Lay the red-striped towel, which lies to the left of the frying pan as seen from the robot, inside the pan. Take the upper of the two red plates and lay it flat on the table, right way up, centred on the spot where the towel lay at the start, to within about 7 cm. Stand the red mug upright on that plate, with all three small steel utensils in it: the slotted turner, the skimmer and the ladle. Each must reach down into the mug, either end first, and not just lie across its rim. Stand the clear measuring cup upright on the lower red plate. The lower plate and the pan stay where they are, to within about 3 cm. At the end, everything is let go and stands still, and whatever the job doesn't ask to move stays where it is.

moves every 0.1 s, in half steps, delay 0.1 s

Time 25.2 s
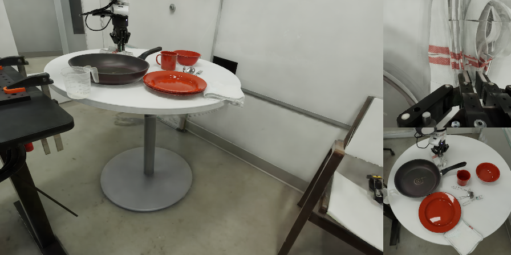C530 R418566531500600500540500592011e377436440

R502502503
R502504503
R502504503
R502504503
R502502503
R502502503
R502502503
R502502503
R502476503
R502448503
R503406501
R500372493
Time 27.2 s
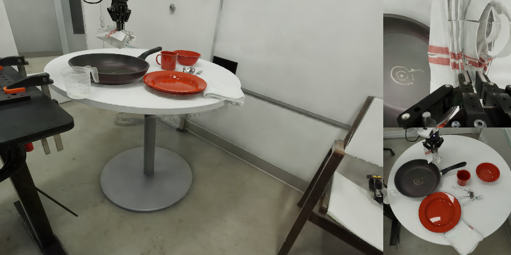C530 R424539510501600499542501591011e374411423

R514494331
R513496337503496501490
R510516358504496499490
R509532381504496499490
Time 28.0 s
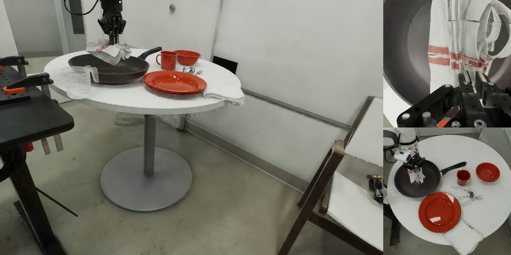C530 R429549472501600498541501591011e376401410

R504600507
R506598513
R508578516
R512560521
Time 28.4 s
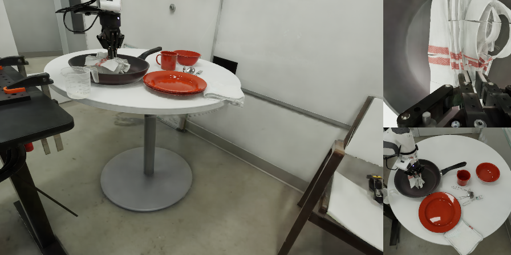C530 R428562469501600498540502592011e379407416

R513536523
R513520523507500503490
R512510521507500503490
R511508519507500503490
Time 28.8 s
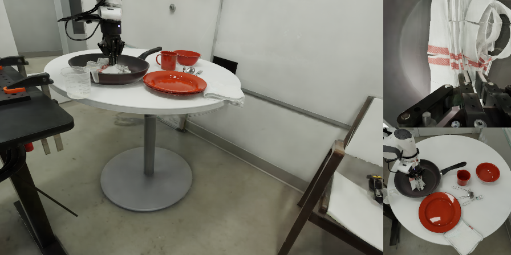C530 R428567469501600498540501592011e382411419

R508506519
R507508517
R507508514
R507508510
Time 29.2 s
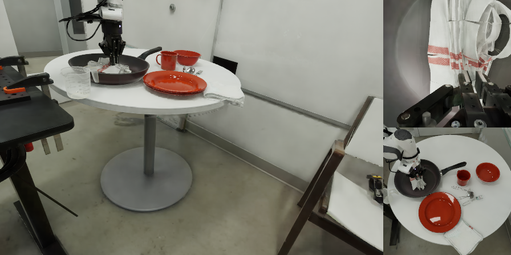C530 R429567471500600500540500592011e382411419

R503506505
R501504502
R498504501
R497504499
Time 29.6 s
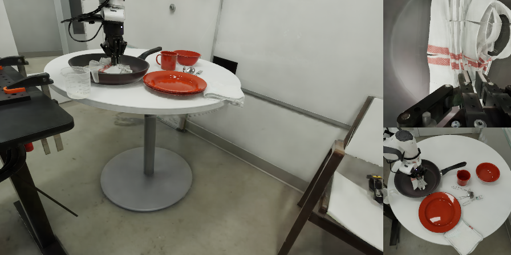C530 R430568472500600501540499592011e383412420

R497504499
hold
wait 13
R499500498497500499540
R499498498497500499540
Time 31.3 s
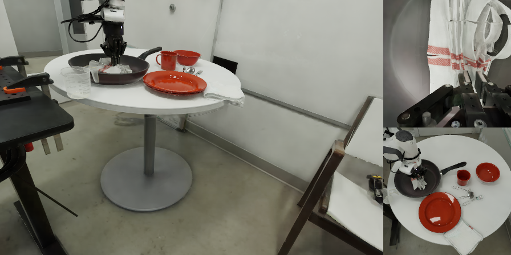C530 R429568472500600501540499592012e383412420

R499498498497500499540
R498498494498500501540
R499498491498502501540
R501496490498502501531
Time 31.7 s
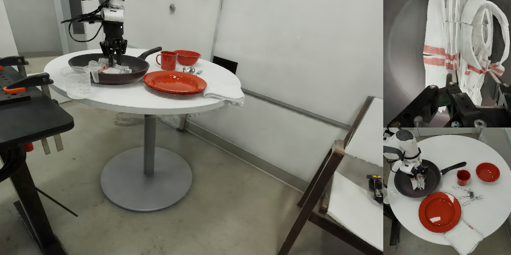C530 R429568472500600501539499592044e383412420

R503490493498502501522
R506480498500502500512
R506462501
R506448501
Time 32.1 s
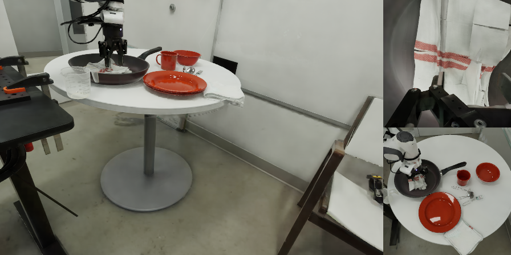C530 R429569472500600500539500592070e383412420

R504420499
R501398494
R501392487
R501394480
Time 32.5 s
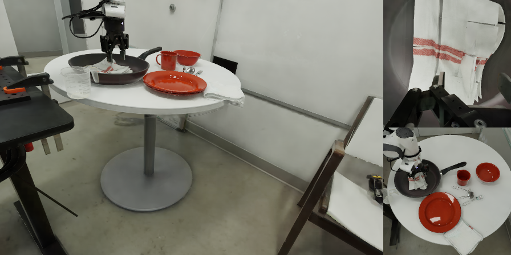C530 R431561474500600501540499592070e381409417

R525406454499496503500
R547418434502492503500
R583426405506486506500
R611430386508482509500
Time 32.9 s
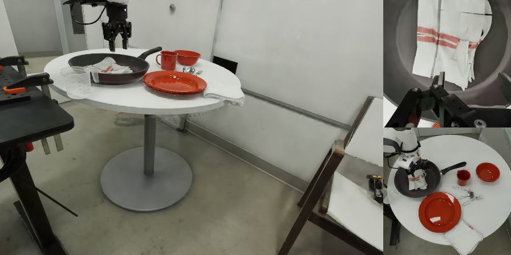C530 R437551470500600503538497593070e381403410

R627434378512478511500
R631436380516476513500
R629442391519470514500
R629446401521464513500
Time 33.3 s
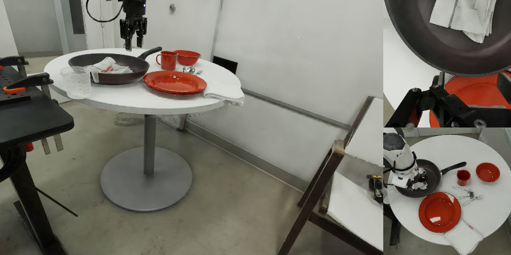C530 R456545453496600508531493595070e386401401

R632456406524458508500
R636466408529454504500
R639482409534452501500
R643494408538450499500
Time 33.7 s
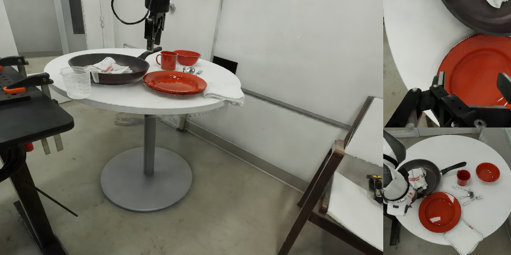C530 R478539435491597521510480598070e396403392

R645508414541448496500
R645518419545446496500
R633534437545446496500
R625546452548448496500
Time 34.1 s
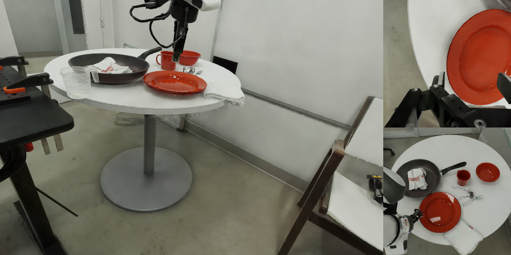C530 R497541421486592537486461591070e410412385

R600556476542456498500
R582560493538462499500
R556550508526472499500
R538536518519480499500
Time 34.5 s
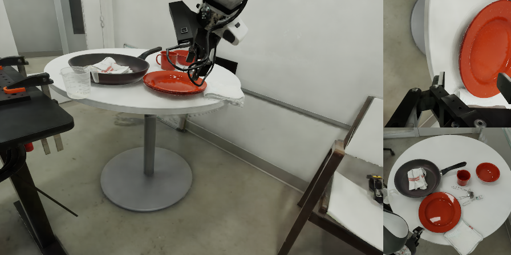C530 R508551416478584549470446579070e423426379

R523512516512488499500
R517494510507492500500
R511482502504494499500
R509478496
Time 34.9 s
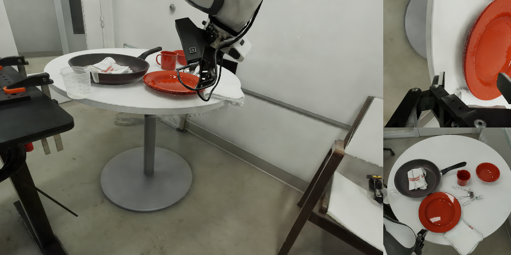C530 R510555419477583551467444576070e427433378

R506478494
R503482493
R502484492
R500490493
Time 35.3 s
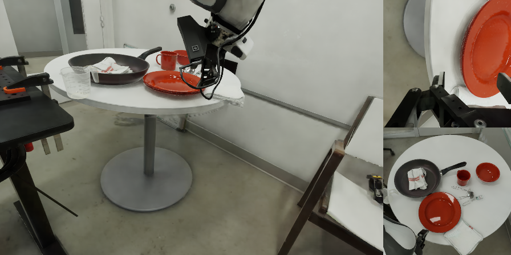C530 R512553419476582552466443575070e427433378

R498494494
R498498497
hold
hold
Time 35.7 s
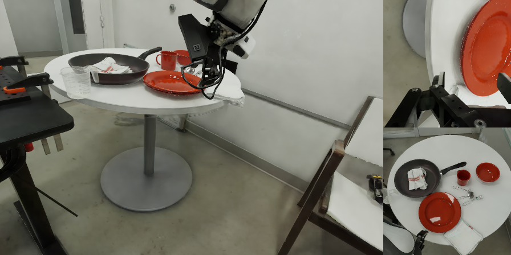C530 R512553418476582552466442574070e427433377

hold
hold
hold
hold
hold
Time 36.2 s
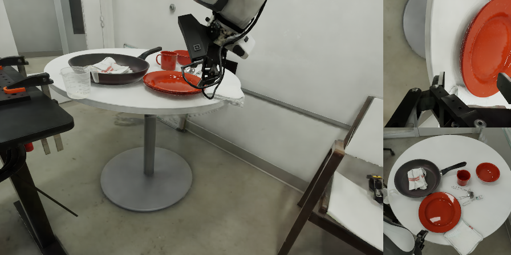C530 R511553418476582552465443574070e427433377

hold
R493520514500502500471
R489542529500502500471
R482562541500502500473
R484576544499504498483
